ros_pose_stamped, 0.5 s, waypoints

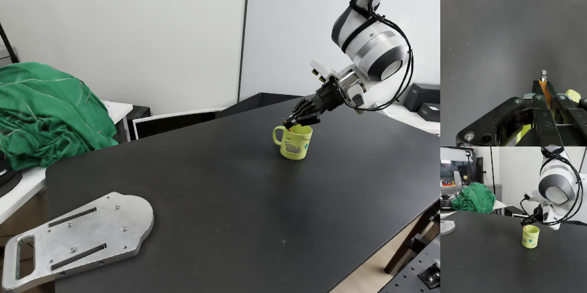R 582 -165 118, 40 63 -67, 84 -54 0, 8. Camera 130 381 474, 69 -46 -55, -53 -84 3
pose: {position: {x: 0.5818, y: -0.1650, z: 0.1180}, orientation: {x: -0.801, y: -0.438, z: -0.358, w: 0.196}}
gripper: {position: 0.0076}

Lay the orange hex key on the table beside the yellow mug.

pose: {position: {x: 0.5948, y: -0.1451, z: 0.2312}, orientation: {x: -0.803, y: -0.437, z: -0.356, w: 0.196}}
gripper: {position: 0.0000}
